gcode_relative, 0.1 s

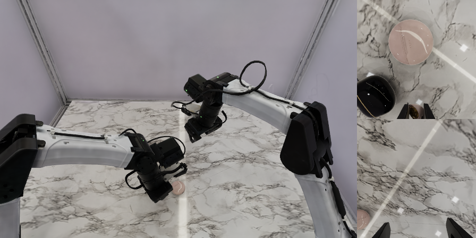R 377 -90 131, 20 12 -97, 60 -80 2, 66. L 196 40 44, 9 -18 -98, -81 -59 3, 18. Camera -158 -6 673, 75 -1 -66, 0 -100 2

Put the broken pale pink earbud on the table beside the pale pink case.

T1 G91 G1 X1.4 Y-0.8 Z-0.2 A0.1 B-0.1 C-0.2 S65.8
T2 G91 G1 X9.6 Y-23.3 Z-0.2 A0.1 B0.0 C2.0 S15.5
